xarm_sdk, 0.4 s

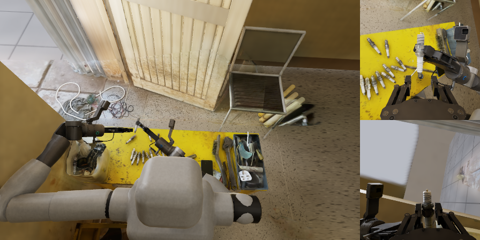R 408 197 324, 61 78 12, 25 -5 -97, 23. L 361 242 344, 31 -69 -65, -31 -73 62, 35. Camera -38 -11 1284, 44 -1 -90, 3 -100 2
right.set_servo_cartesian([407.5, 196.9, 323.7, -82.9, -13.3, -39.5])
right.set_gripper_position(275)
left.set_servo_cartesian([360.5, 242.1, 344.5, 136.8, -26.1, -0.4])
left.set_gripper_position(414)

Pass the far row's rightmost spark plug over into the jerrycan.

right.set_servo_cartesian([407.5, 197.0, 323.6, -82.9, -13.2, -39.5])
right.set_gripper_position(0)
left.set_servo_cartesian([370.9, 229.4, 331.0, 136.3, -25.5, -0.7])
left.set_gripper_position(427)
